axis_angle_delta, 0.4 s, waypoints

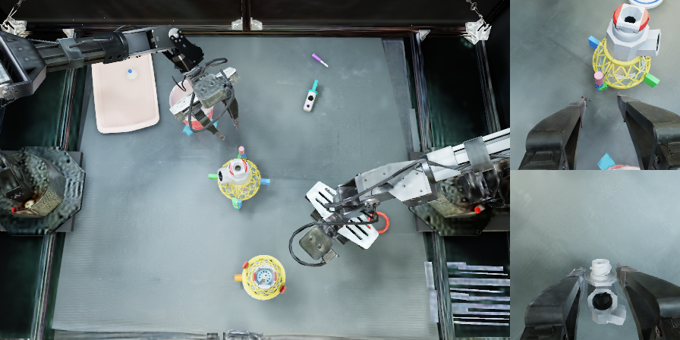R -92 -174 63, -19 17 -97, 70 72 -1, 29. L 110 37 118, -59 -48 -65, -61 80 -4, 26. Camera -207 -15 934, 27 -1 -96, 0 -100 1

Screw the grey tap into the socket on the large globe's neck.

right position: 0.2 1.0 0.8; rotation: 0.43 -0.48 0.76 5.6; gripper: 0.0
left position: -0.9 -0.4 1.5; rotation: -0.55 -0.12 -0.83 4.7; gripper: 5.2
